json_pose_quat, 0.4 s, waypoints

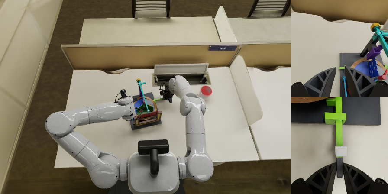R 570 -150 27, 8 26 -96, 97 20 14, 11. L 447 149 254, 63 12 -77, 21 -98 1, 25. Camera -106 45 1272, 48 -3 -87, -4 -100 1
{"right": {"position": [0.570, -0.150, 0.027], "rotation": [0.050, -0.621, -0.772, -0.129], "gripper": 0.011}, "left": {"position": [0.447, 0.149, 0.254], "rotation": [0.029, -0.935, -0.102, -0.339], "gripper": 0.025}}

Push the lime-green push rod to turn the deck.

{"right": {"position": [0.571, -0.154, 0.027], "rotation": [0.033, -0.628, -0.768, -0.123], "gripper": 0.006}, "left": {"position": [0.447, 0.149, 0.253], "rotation": [0.029, -0.935, -0.104, -0.338], "gripper": 0.026}}
